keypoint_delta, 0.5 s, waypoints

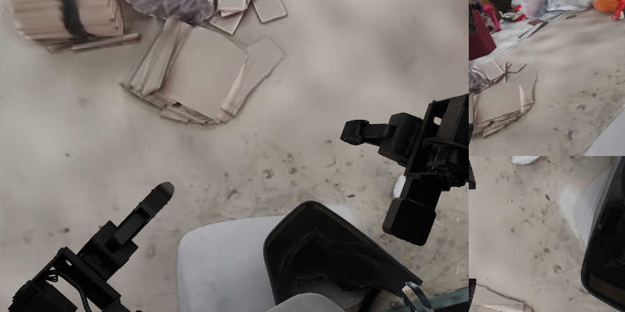R 214 837 303, -16 95 28, -92 -25 31, 83. L -116 862 234, 44 54 72, -54 80 -27, 84. Camera 1103, 0 94 33, 100 0 0

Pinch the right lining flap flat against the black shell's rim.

R487502429478483574472503426 L582481475502483519554551409
